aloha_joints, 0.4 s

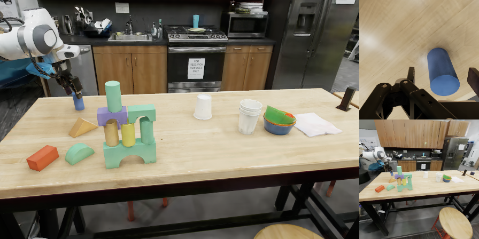R joints 10 49 -8 -63 -3 122 36, 810 37 71, 18 -14 -97, 50 86 -3, 72. Camera -56 -476 487, 87 7 -50, 9 -100 3
[0.172, 0.856, -0.143, -1.100, -0.052, 2.137, 0.632, 0.82]

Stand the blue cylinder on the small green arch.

[0.156, 0.893, -0.134, -1.076, -0.037, 2.181, 0.624, 0.83]
